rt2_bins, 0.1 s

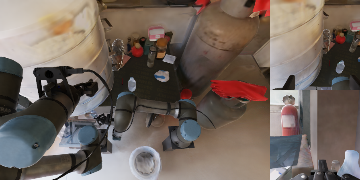R 267 415 216, 23 97 0, 97 -23 0, 0. L 85 225 1171, 78 3 -62, 3 -100 -1, 88. Camera -193 40 1600, 48 -2 -87, -4 -100 0

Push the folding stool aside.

0 125 127 128 128 128 129 254 128 128 128 128 128 128 0
